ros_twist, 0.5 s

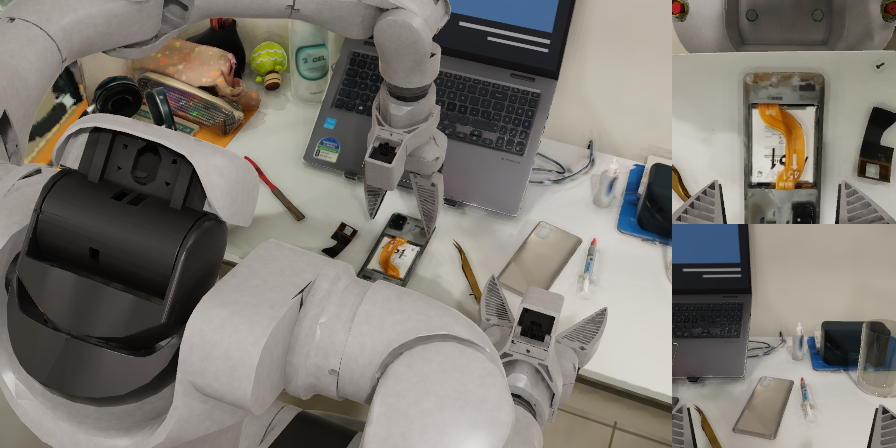R 360 -248 184, 94 3 -35, 2 -100 -1, 119. L 526 -15 74, 5 -1 -100, 2 100 -1, 76. Camera -361 -288 1009, 64 27 -72, 39 -92 0

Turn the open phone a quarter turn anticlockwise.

right_twist: {linear: {x: 0.000, y: 0.000, z: 0.000}, angular: {x: 0.00, y: 0.00, z: 0.00}}
right_gripper: {position: 0.119}
left_twist: {linear: {x: -0.002, y: 0.004, z: -0.006}, angular: {x: 0.02, y: 0.00, z: 0.00}}
left_gripper: {position: 0.077}
